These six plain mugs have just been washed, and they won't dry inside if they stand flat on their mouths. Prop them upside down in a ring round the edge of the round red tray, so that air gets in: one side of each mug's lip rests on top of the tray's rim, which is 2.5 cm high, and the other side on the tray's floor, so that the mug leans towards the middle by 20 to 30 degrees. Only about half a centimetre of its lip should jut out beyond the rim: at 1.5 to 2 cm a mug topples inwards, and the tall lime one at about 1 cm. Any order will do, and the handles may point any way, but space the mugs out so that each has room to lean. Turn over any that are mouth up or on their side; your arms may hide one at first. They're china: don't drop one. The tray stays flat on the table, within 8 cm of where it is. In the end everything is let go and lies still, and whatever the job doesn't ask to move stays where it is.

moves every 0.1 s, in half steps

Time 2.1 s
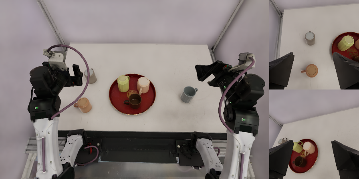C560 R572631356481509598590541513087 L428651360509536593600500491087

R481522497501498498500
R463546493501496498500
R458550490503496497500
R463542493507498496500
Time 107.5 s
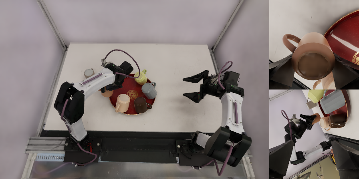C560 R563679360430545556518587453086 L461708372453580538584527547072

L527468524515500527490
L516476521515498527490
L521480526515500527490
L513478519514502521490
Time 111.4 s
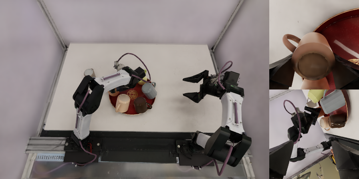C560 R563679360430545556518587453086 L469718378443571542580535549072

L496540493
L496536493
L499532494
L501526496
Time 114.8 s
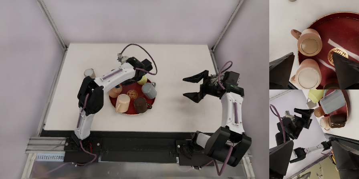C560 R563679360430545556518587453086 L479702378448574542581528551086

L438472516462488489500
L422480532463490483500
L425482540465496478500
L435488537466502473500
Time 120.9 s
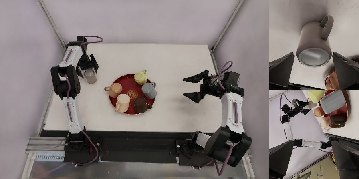C560 R563679360430545556518587453086 L425719406493599511588501547086

L494544510
L495534505
L495526503500496502465
L496524499499496502465
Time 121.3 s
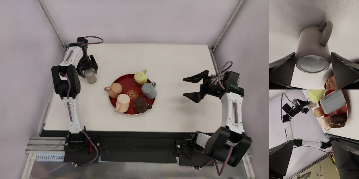C560 R563679360430545556518587453086 L425721407492599513588501548073

L495524497499496502474
L497524497499498502482
L497524497499498502482
L497524497499498502482
L501476498503496503490
L506428499505494503490
L531416492510488508490
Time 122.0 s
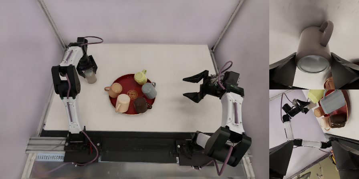C560 R563679360430545556518587453086 L425719407492599512587501549069

L557404488517482510490
L568416485520478514490
L590418479523476511490
L592420481527472510490
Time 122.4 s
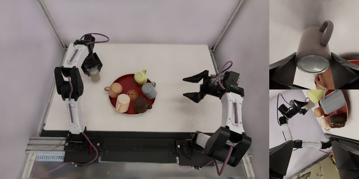C560 R563679360430545556518587453086 L435713405486598516583503556069

L580430484527470510490
L577436487529468509490
L578438489531466509490
L578438489533466508490
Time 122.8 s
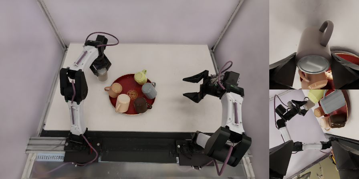C560 R563679360430545556518587453086 L447710404480596520577502564069

L580430492536468505490
L581424496540468502490
L578418499542468502490
L579424501545468499490
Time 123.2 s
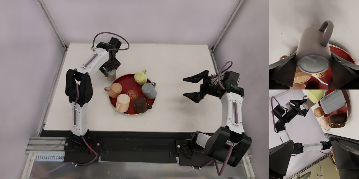C560 R563679360430545556518587453086 L463708402475593528569497573069

L583430504547468496490
L578436507547470496490
L569454505540474496490
L555470507534478497490
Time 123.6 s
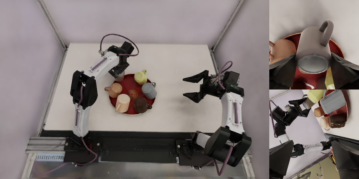C560 R563679360430545556518587453086 L475707400472589535562489578069

L541482508531482498490
L530490511525484500490
L520502507519488501490
L516506506515490502490
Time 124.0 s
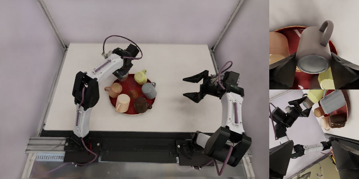C560 R563679360430545556518587453086 L481707399472587540557482580069

L512512505511492503490
L511512503511494503490
L511510503509496504490
L511508501509496504490
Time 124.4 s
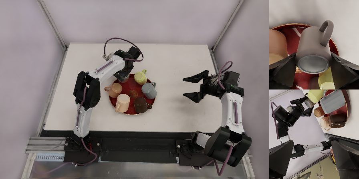C560 R563679360430545556518587453086 L483710398471587539555482582069

L511506503511498503490
L511506503511498503490
L507502504509498504490
L506494507511498503490
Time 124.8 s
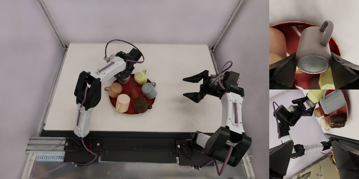C560 R563679360430545556518587453086 L484713398471588538554482582069

L504490509511498503490
L504488509511498503490
L504488507511498503490
L504490507511498503490
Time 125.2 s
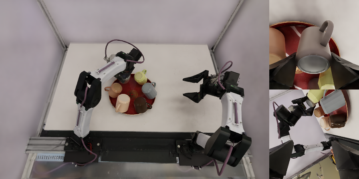C560 R563679360430545556518587453086 L484713398471587539554481582069

L504490507509500504490
L501492504507500502490
L497492503
L495494503
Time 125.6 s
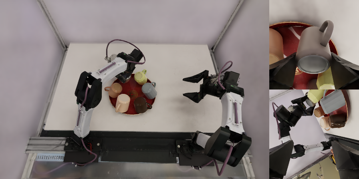C560 R563679360430545556518587453086 L485712399469585542554479581069

L496494501
L498492500
L498494500
L500494500
L498494500
L498494500
L500494500
L500494500
L500494500
L500494498
L501494498
L501494498
L500494498
L500494500
L502494500
L501496498
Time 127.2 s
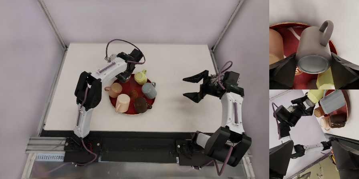C560 R563679360430545556518587453086 L484712399469585542554479581069

hold
hold
hold
hold
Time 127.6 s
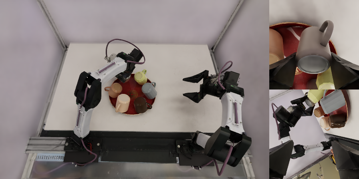C560 R563679360430545556518587453086 L484711399470585543554478581069

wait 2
L500512502500500502490
L499520504503500503490
L499526504505498505490
L500522508505498505490
L503516512507498504490
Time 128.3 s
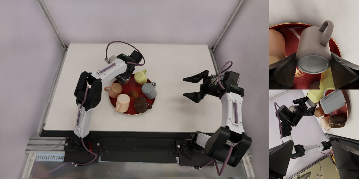C560 R563679360430545556518587453086 L484714398468585541554480582069

L505516513509498504490
L503522514507498504490
L504522509507498504490
L504518507505500503490
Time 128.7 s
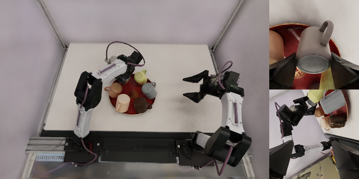C560 R563679360430545556518587453086 L484716399468585543554479581069

L505516505
L505514505
L505510505
L506508507
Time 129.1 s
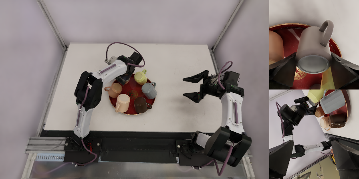C560 R563679360430545556518587453086 L483717398468585543554479581069

L506508507
L505506505
L505506505
L503506505
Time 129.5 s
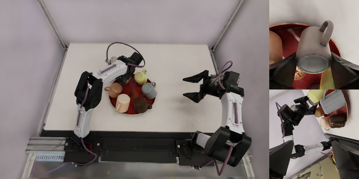C560 R563679360430545556518587453086 L484717399468584544555478581069

L501508504
L499508504
L497508503
L498508500
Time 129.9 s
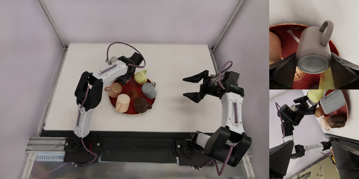C560 R563679360430545556518587453086 L484717399468583545555477581069

L500508500
L500508500
L500508500
L500508500
L500508500
L500508500
hold
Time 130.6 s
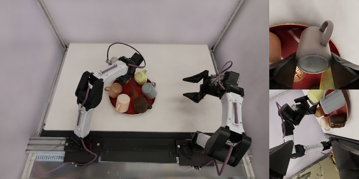C560 R563679360430545556518587453086 L484718399467583545555478581069

hold
hold
L500500500498500499515
L500500500498500499515
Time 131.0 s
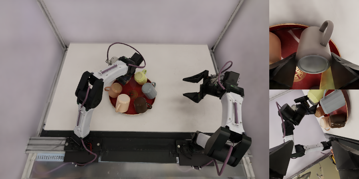C560 R563679360430545556518587453086 L484718399467583545555478581069

L500500500498500499513
hold
hold
hold
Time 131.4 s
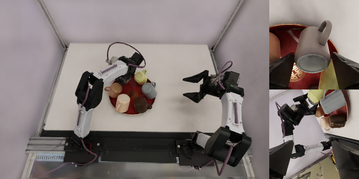C560 R563679360430545556518587453086 L484717400467583545554477581083

L501504496
L504476491500500498500
L507446488501500498500
L506432482
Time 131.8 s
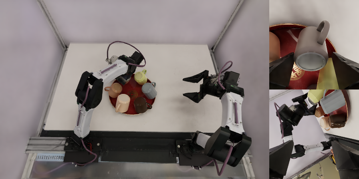C560 R563679360430545556518587453086 L485714400468583545554477581083

L504426476
L485424483
L467414494499500496500
L436420493497492495500
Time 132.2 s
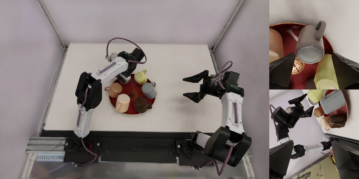C560 R563679360430545556518587453086 L485707400467583545553477581083

L415428489494486491500
L396444479490482492500
L424460476490488492500
L430472466490488492500
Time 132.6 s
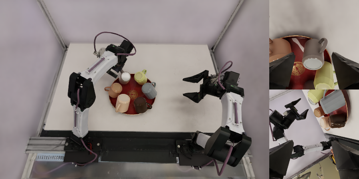C560 R563679360430545556518587453086 L471700402465585541543476587083

L428480460489484490500
L414480456489480488500
L427476463493482487500
L423472466495478487500
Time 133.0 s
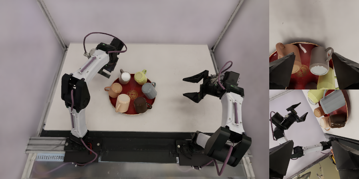C560 R563679360430545556518587453086 L460698399464587534534478591083

L427476463494476485500
L415480460492472484500
L432486461492478485500
L431482462492478485500
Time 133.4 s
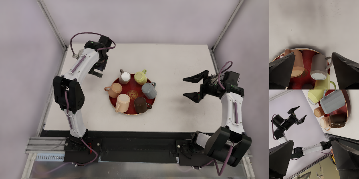C560 R563679360430545556518586453086 L448695398465589528520478595083

L440484459494480485500
L442486459494480485500
L445486460495480487500
L452486467495482489500
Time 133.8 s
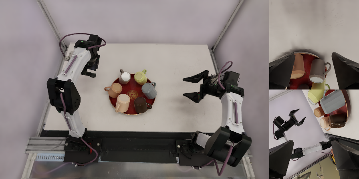C560 R563679360430545556518586453086 L438693396466591523509478597083

L465492470495486489500
L474494471496490491500
L479492474498492490500
L481492476498492492500
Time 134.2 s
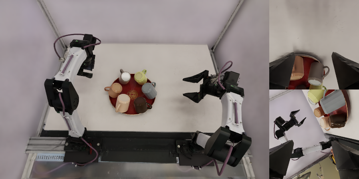C560 R563679360430545556518586453086 L434693395466592520502480598083

L483492475500492492500
L483492475500492492500
L483490475500492492500
L488492478499494494500
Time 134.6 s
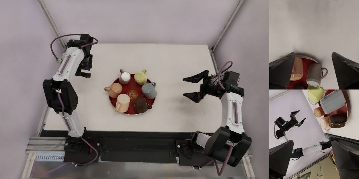C560 R563679360430545556518586453086 L431693395467592519498479598083

L495492479499498494500
L500494477
L501492479
L501492479
L501492479
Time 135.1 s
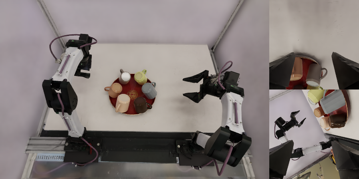C560 R563679360430545556518586453086 L430693394468593519497479598083

L501494481
L500496485
L502502491
L501506498
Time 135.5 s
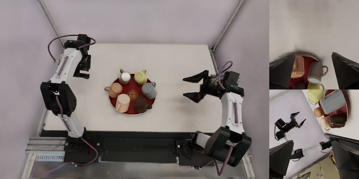C560 R563679360430545556518586453086 L430692392469593519497479598083

L500506500
hold
hold
hold
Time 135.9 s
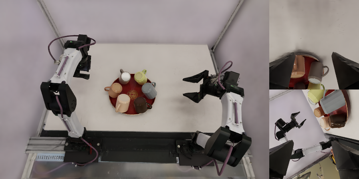C560 R563679360430545556518586453086 L430692392469593518497480598083

hold
hold
hold
hold
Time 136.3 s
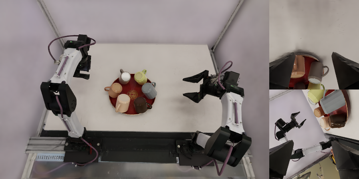C560 R563679360430545556518586453086 L430692392469593518497480598083

hold
hold
hold
hold
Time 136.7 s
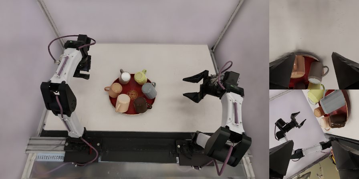C560 R563679360430545556518586453086 L430692392469593518497480598083

done
